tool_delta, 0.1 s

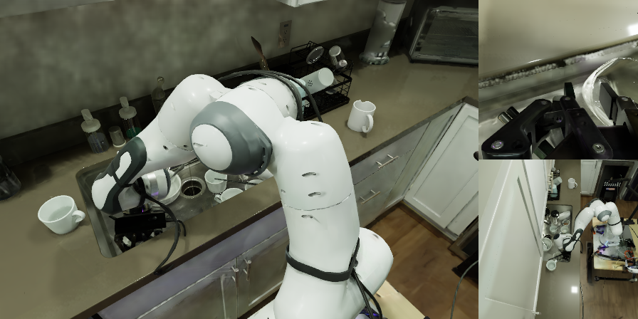R -296 812 424, -2 90 -45, -95 -16 -28, 32. Camera 705, 0 69 73, 100 0 0

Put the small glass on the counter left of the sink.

R498502509500500500497
